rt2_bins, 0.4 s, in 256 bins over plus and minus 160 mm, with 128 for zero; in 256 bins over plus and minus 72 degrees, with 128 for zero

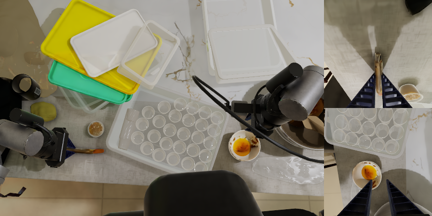R 293 -251 137, -6 27 -96, 98 -18 -11, 32. L 271 317 14, -3 -20 -98, 99 -15 0, 13. Camera 140 23 1068, 23 -2 -97, -8 -100 0

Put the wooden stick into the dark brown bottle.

0 128 128 128 128 128 128 176 139 136 175 135 123 117 255
